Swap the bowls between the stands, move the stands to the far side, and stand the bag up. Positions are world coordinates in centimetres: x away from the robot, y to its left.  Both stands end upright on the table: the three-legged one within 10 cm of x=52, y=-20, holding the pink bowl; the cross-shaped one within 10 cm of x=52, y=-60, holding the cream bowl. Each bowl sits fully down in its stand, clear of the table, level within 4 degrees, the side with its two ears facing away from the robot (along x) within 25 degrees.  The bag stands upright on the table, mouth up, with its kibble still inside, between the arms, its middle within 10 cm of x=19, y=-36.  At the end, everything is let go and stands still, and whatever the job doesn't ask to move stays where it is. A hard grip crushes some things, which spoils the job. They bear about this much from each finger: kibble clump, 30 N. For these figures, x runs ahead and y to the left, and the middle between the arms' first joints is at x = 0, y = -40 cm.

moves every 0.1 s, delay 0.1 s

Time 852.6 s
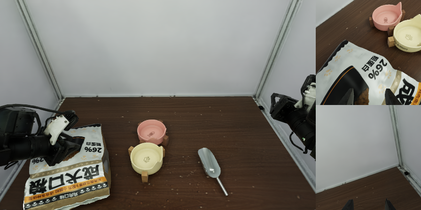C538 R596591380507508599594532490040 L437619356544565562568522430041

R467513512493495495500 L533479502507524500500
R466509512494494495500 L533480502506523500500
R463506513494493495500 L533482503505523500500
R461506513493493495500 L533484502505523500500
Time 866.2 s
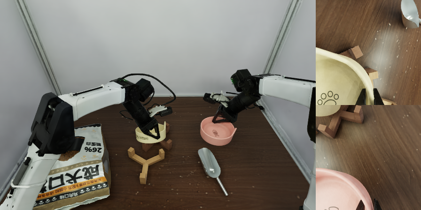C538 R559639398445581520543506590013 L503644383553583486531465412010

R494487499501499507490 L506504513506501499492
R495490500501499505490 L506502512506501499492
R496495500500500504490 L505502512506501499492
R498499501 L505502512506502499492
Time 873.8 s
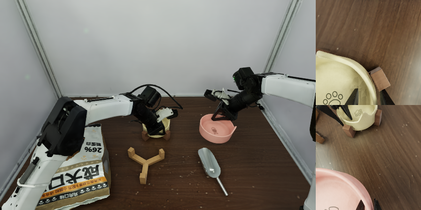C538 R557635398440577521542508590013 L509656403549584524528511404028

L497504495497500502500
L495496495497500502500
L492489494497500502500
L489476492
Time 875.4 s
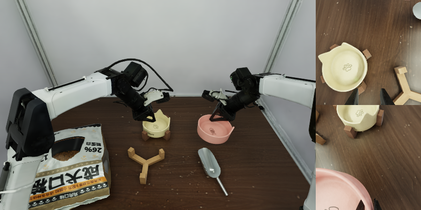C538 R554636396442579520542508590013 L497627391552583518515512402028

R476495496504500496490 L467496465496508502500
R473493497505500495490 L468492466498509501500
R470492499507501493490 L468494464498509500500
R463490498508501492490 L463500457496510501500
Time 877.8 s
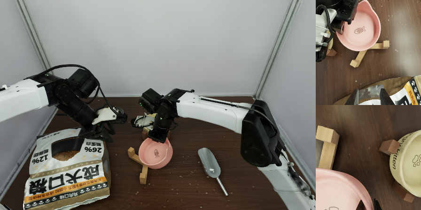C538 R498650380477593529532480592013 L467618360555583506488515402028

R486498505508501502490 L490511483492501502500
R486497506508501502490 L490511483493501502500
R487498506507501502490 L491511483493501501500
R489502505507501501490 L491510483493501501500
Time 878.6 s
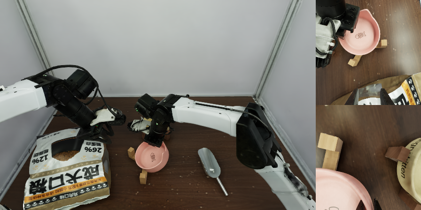C538 R495653379476593529533479592013 L466618359555584505488514402028

R493492506507500501490 L494509488494501501500
R493491506507500501490 L496506491496501501500
R494492504506500501490 L498502495
R496493503504500501490 L500501498
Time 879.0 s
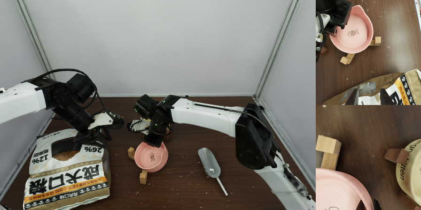C538 R494653380476592532533476591013 L464620356554584500487509401028

R498494503503500501490 L500500499
R500495503
R501496502
R501496501
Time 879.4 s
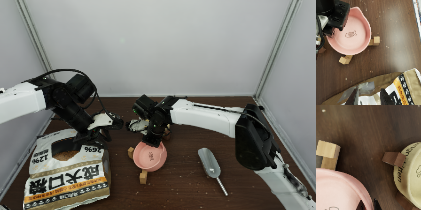C538 R493652381476591535533474591013 L464620356554584500487508401028

R501497501
R501497500
R501497500
R501497500
R501497500
R501497500
R501497500
R501497500
R501497500
R501497500
R501497500
R501497500
R500497500
R500498499
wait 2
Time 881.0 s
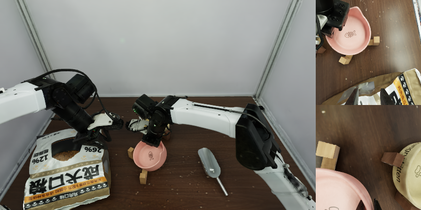C538 R493651381475590535533474591013 L464620356554584500487508401028

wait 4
R498505498
R495510497
R491514495
R488518494500501500490
R483520491
R480522490
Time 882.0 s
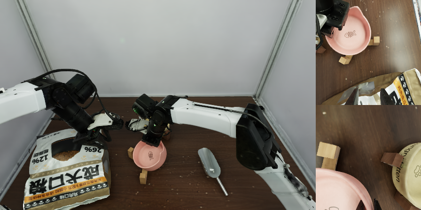C538 R492651380475590535533474591013 L464620356554584500487508401028

R477523490
R476523492
R478524494500502501490
R482526494498502502490
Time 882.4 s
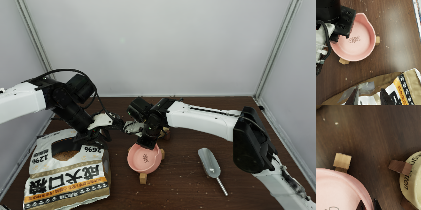C538 R486652378472589535533474591013 L464620356554584500487508401028

R486528494496502506490
R486529495494502510490
R487529495494502509490
R487520495492501513490
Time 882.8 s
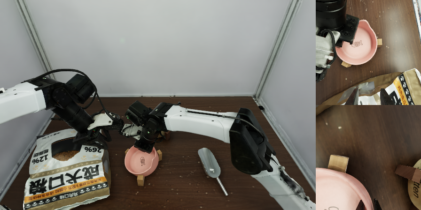C538 R484655376467589533536479591013 L464620356554584500487508401028

R488520496492501515490
R489521496490500518490
R488520495490500520490
R487516496490499519490
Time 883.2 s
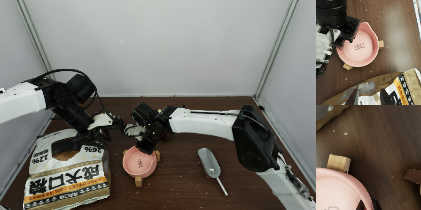C538 R483658376455585527539492592013 L464620356554584500487508401028

R487512496491500519490
R487509496493499514490
R488507496495499510490
R488505497497499507490
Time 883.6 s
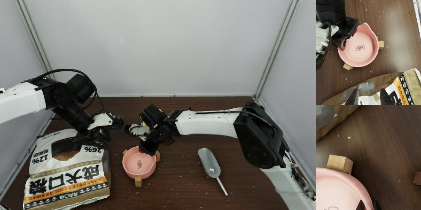C538 R483659376447582523540500592013 L464620356554584500487508401028

R489504497497499506490
R490505497497500505490
R490505497497500505490
R491505498498500504490
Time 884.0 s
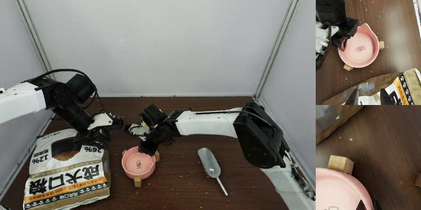C538 R482659375445581522540501592013 L464620356554584500487508401028

R493506498498500503490
R496507498
R498509498
R500510498
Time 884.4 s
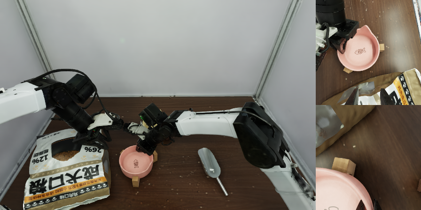C538 R479657375442578522540504592013 L464620356554584500487508401028

R501510498
R502509498
R502505498
R501502499
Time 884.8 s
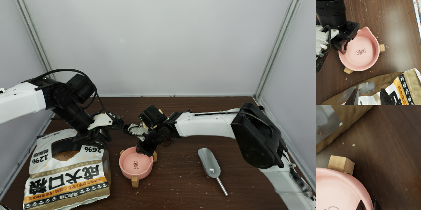C538 R480659375442579521540504592013 L464620356554584500487508401028

R501502499
R501501499
R501501499
R501502499
R501501499
R501501499
hold
R501501499
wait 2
R501501499500499499516
R501501499500499499516
R501501499500499499515
R502501500
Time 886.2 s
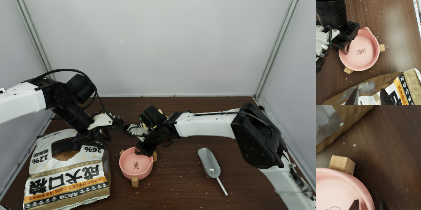C538 R479659374442579521539504592027 L464620356553584500487508401028

R502501502
R502501502
R504493502
R506485501
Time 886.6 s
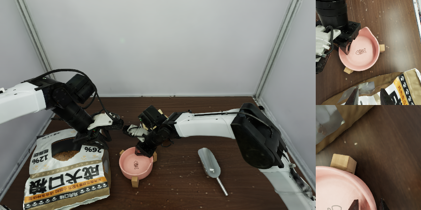C538 R480660374443580520539504592028 L464620356554584500487508401028

R510471500
R512456499
R510454501502501502500
R509446506503504504500
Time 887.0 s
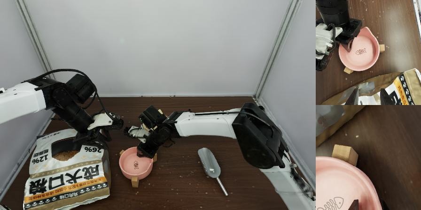C538 R482658372446582518539505592028 L464620356554584500487508401028

R508447510504508504500
R509455519504512503500 L504504498500499500527
R511462528504516503500 L507508497500499501527
R512472540504520502527 L513517493499499503518
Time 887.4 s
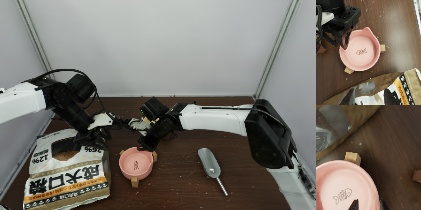C538 R482648373444580521542505591028 L464621356554584501487510401054

R513481548504523502527 L517525489497498506500
R513489550504523501517 L522532486497497508500
R513502545503521500500 L525537487496496510500
R513513532500517497500 L519536492496495509500
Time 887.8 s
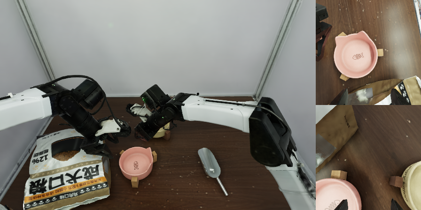C538 R483641387446577535557503582054 L472627351549587500484509402055

R512514524500514497500 L517536495496494510500
R510508521500512498500 L513532496497493509500
R509502521501511499500 L513529496497494508500
R509500521502510500500 L511527494497495507500
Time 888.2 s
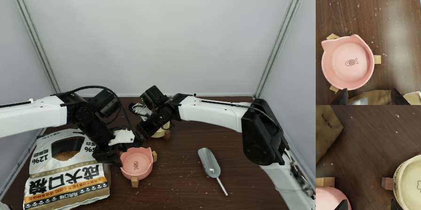C538 R483644389449578537561503579054 L477633350543590500486507401055

R510502519502509499500 L507523496497496506500
R511504517501508499500 L504521497497496505500
R509505516501508499500 L504519497498496505500
R509504517501507499500 L504519496498497505500
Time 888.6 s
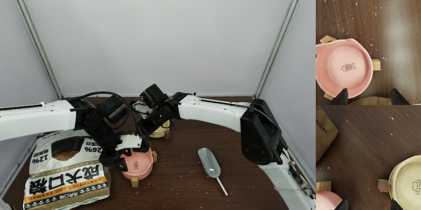C538 R483644391450578539563502577054 L479636349541591501488506401055

R509504517501507499500 L504520494497497505500
R509503516501507499500 L503520494497498505500
R509503517501507499500 L503520495497497505500
R509503515501507499500 L501518495497498504500
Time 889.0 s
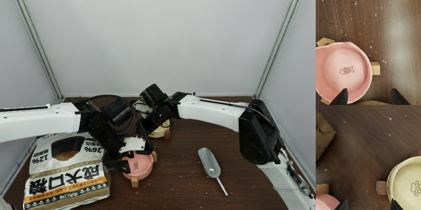C538 R483644393451578539564502577054 L481639348539592501488506401055

R509503514501506499500 L500516496497498504500
R510503512501506499500 L498514497497498503500
R509503512501506499500 L498513497497498503500
R509503512501506499500 L498513497497498503500
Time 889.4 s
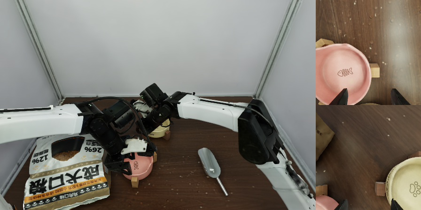C538 R483644394451577540565502576054 L482639348539592501489506401055

R509503511501506499500 L497513497497498504500
R508503510501505499500 L497512497497499503500
R506502507501504499500 L498508497
R502502504 L499503498
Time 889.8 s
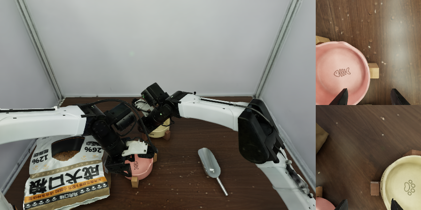C538 R486644396453578542568501573054 L481643347536593499490503401055

hold
R498501499 L501498500
R498499499
R498497499
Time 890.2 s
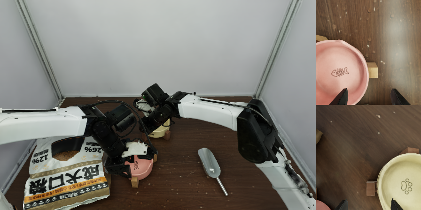C538 R486646397455578543569500572054 L481643347536593499490502401055

R498496499
R498496500
R499496500
R499497500
R499497500
R499497500
R500497500
R499497500
R499497500
R499497500
R500497500
R499497500
R499497500
R498507504 L503507499
R496516509500501501500 L505515498
R494523510 L506524498
R493530509 L505530498
R495535507 L504531499
